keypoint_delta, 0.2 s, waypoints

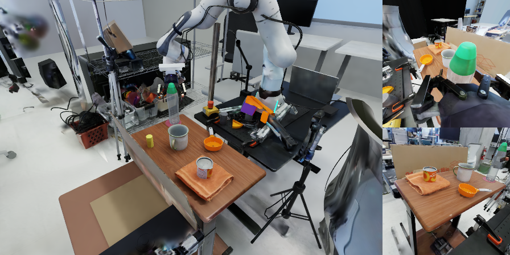R -98 495 927, 9 43 -90, -99 0 -10, 88. Camera 642, 0 58 81, 100 0 0

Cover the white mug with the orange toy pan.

R499487526505501500496501500
